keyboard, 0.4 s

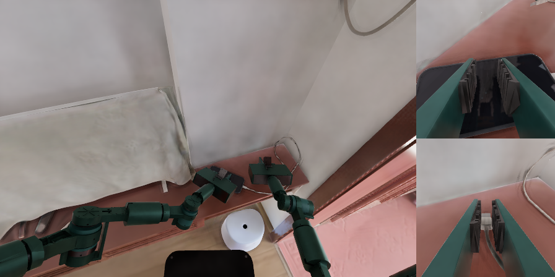R 242 780 470, 3 54 84, 100 0 -3, 12. L 73 795 406, 43 63 64, 83 1 -56, 23. Base. Camera 832, -1 79 61, 100 1 0

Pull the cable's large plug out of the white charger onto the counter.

R> a4 f16 s5 x12 L> x1
